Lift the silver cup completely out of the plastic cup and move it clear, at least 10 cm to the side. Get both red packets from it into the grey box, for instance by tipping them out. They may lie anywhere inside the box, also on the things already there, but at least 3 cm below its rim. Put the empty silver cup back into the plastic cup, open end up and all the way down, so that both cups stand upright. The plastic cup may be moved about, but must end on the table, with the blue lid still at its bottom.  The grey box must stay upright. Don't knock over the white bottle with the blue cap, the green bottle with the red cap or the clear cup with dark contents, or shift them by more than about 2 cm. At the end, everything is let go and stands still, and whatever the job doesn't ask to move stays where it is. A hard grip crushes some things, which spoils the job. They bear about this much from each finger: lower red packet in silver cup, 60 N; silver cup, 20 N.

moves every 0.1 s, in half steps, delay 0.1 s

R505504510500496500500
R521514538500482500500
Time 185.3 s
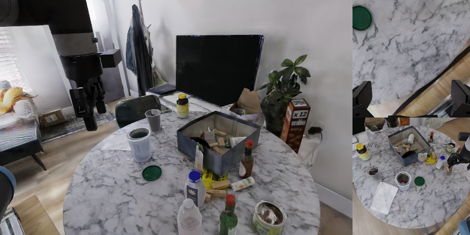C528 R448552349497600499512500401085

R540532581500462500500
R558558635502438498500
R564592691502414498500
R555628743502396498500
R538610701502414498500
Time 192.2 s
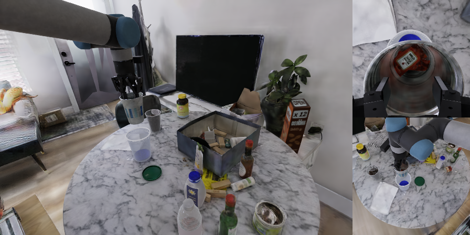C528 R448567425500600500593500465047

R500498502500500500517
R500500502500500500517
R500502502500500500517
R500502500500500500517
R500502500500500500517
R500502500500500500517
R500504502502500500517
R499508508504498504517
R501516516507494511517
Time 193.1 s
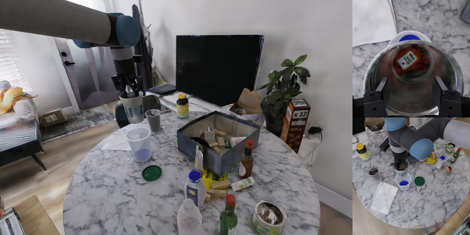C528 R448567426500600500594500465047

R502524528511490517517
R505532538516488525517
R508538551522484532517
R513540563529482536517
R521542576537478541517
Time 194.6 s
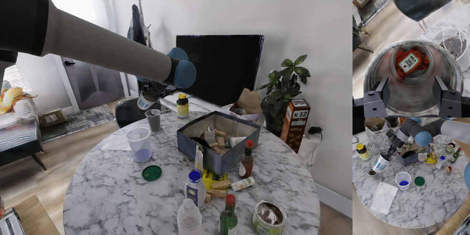C528 R467575458446559560582553522047

R671448524608506510517
R682444503608512504516
R690442484606518500516
R693442464603524495516
R692444446599530493516
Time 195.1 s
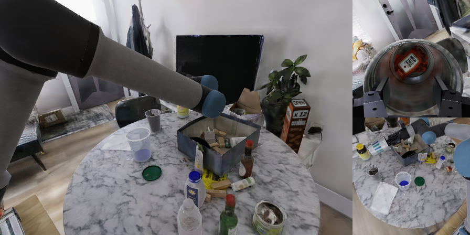C528 R492567461447516583581537544047

R687448431593532491516
R678454419585534490516
R667460410577536490516
R651466407569534489516
R633472409559532490516
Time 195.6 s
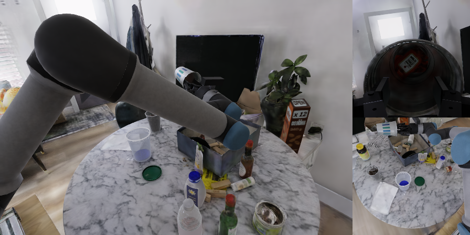C528 R518559451462478590590513542047

R614478418549530491516
R591484430539524493516
R566490447529518494516
R545496463518512495516
R528498478510508497516
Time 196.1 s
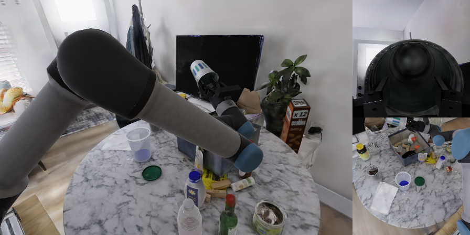C528 R531556440471460587595501532048

R517500487506504498516
R511502493502502500516
R508502495502502500516
R506502494500502500516
R506502496500502500516
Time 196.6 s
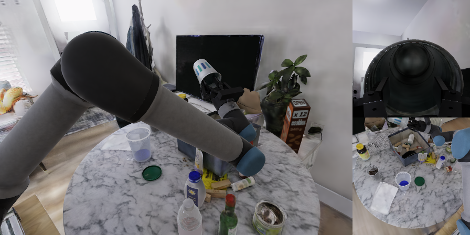C528 R533556439473458586595500530048

R504502496500502500516
R502502498500500500516
R500502500500500502516
R500502500500500502516
R498500502500500500516
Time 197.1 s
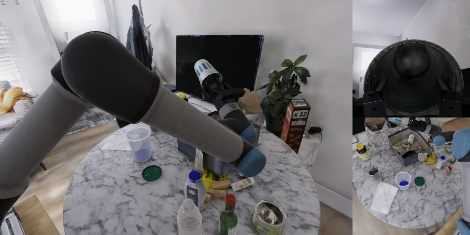C528 R534556439473458587596500530048

R498500502500500500516
R494500504498498500516
R485502513494496502516
R468506526486490503516
R447508542478484504516
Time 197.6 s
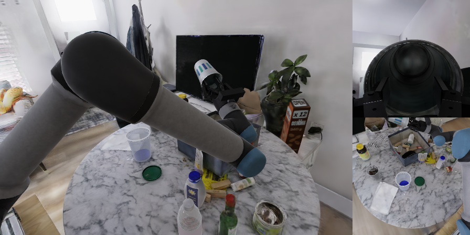C528 R533557439473459587595501530048

R424510559468478506516
R402514573457474507516
R380520582447470508516
R361526586437468509516
R343534587427466509516
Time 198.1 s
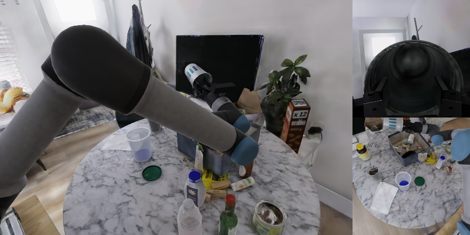C528 R521560449463475590591512541048

R332540580419466510516
R320544571411468508516
R315548557405472507516
R311552538400476503516
R314552519396480500516
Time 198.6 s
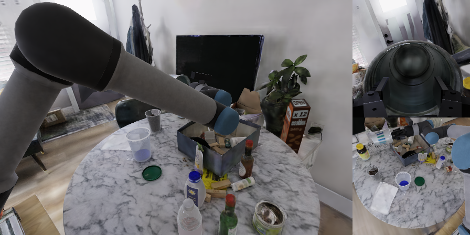C528 R492568460448517583581539543048

R320552499394486496516
R329548480394492490516
R340542460395498484516
R356534443397504479516
R371524428400510473516
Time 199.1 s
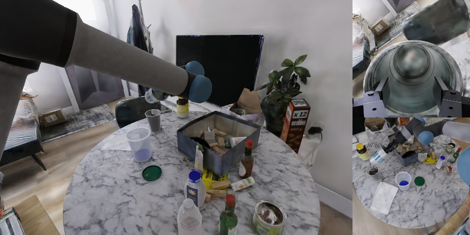C528 R469575459445556562581553524048

R388512416404516467516
R404500407410520463516
R421490400417524458516
R437478399425526456516
R449470400433526453515
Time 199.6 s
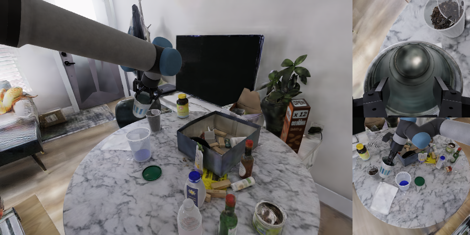C528 R454577446462587531590542492048

R461462403443526454515
R470456410451524454515
R480452418459524455515
R485452427467520460515
R490456439473518464515
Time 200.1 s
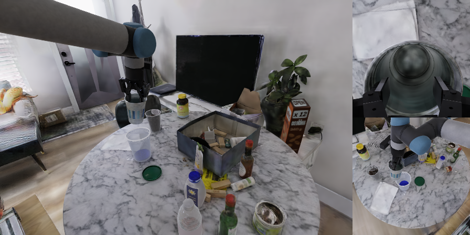C528 R449572432486599508595516471048

R491462451480514470515
R494470466485510479515
R496478478491506485515
R497484488497504492515
R496490494498502494515
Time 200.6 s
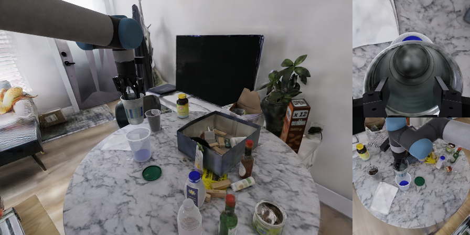C528 R449568426499600500594501465048

R496492496500500496515
R496494498500500498515
R498494500500500498515
R498494500500500498515
R500496500500500500515
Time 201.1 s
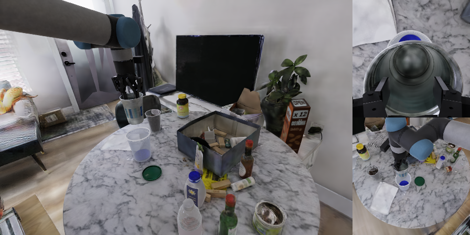C528 R448567426500600500593500465048

R500498500500500500515
R502520504500500500515
R507576511500500500515
R511650517500500500515
R511722515500500500515
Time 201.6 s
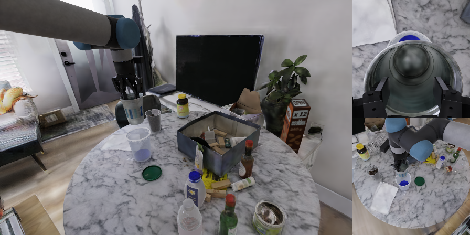C528 R449571426500600500594500465048

R504768504500500500515
R500720498500500502515
R493708487500500502515
R489664483500500502515
R491618485500500502515
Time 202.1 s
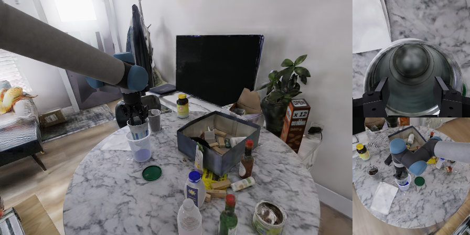C528 R449604427500600500594500465048

R495576488500500502515
R499546492498500500515
R500526494498500500515
R502516496498500500515
R500512498500500502515
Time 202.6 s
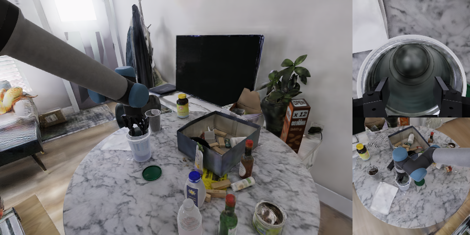C528 R448612426501600500594500465048

R500508498500500502515
R500506498500500502515
R500502498500500500515
R502500500500500500515
R502498500500500500515
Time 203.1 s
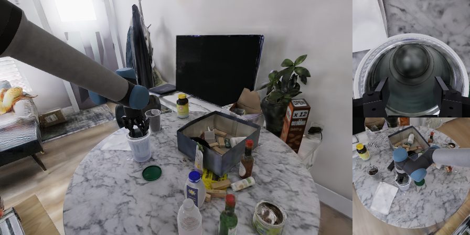C528 R448614425500600500594500465048

R502498500500500500489
R500498500500500500489
R500498500500500500489
hold
hold
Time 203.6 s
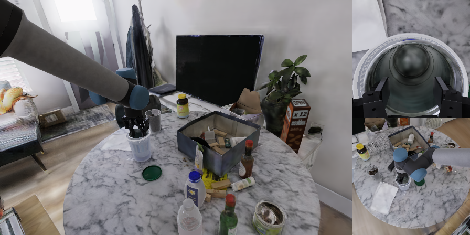C528 R448614425500600500594500465040

hold
hold
hold
R500500500
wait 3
R502468502
R504394506
R502322504
R500302500
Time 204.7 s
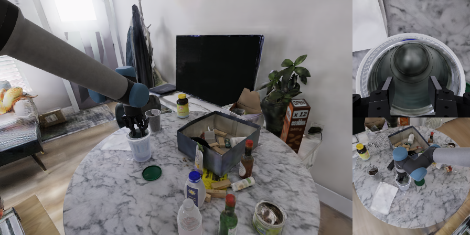C528 R449607426500600500594500465038

R498338498
R496390496
R496438498
R498470498
R498488500
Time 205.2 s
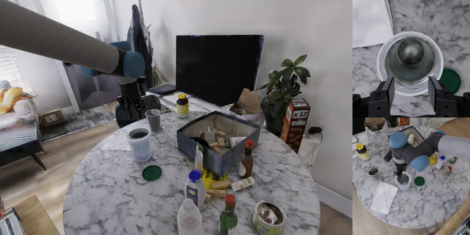C528 R449587425500600500594500465038

hold
R500508502
R500512502
R500512502
R500512502
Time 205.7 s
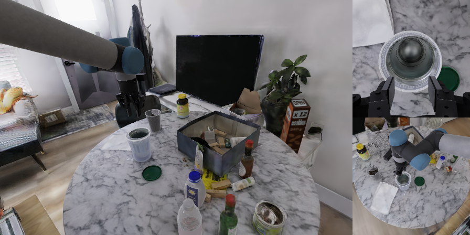C528 R449586426500600500594500465038

R500510500
R500508500
R498506498
hold
hold
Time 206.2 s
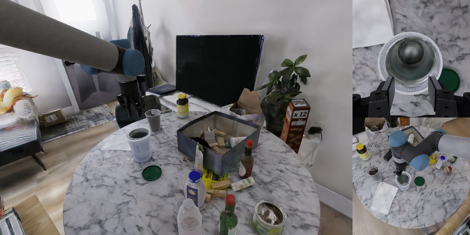C528 R449587426500600500594500465038

hold
hold
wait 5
R500496500500500500540
R502496500500500500540
R502496500500500500540
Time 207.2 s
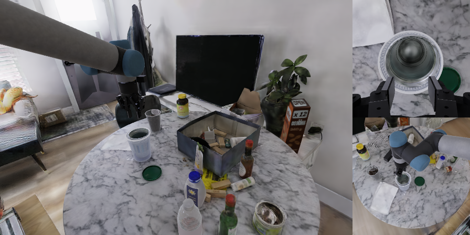C528 R448587425500600500594500465038

R502496502500500500540
R502496502500500500538
R502498502500500500524
R502498502500500500510
R502500500500500500507
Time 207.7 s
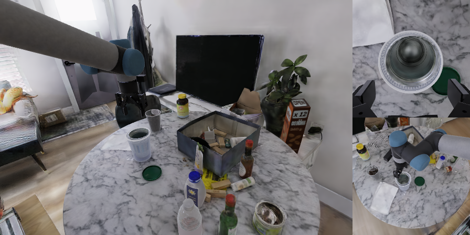C528 R448587426500600500594500465082

hold
hold
hold
hold
hold
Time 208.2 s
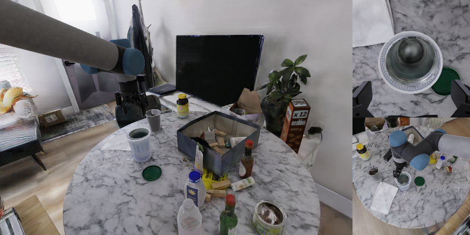C528 R449587426500600500594500465085

hold
hold
hold
hold
hold
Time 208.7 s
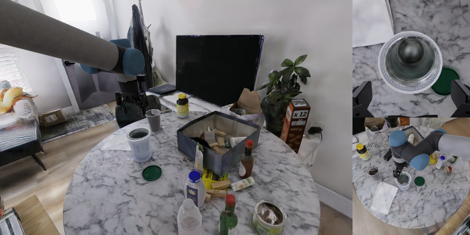C528 R449587426500600500594500465085

hold
hold
hold
hold
hold
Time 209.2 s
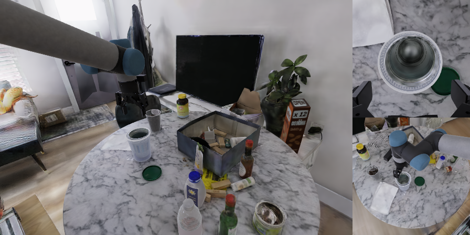C528 R449587426500600500594500465085

done
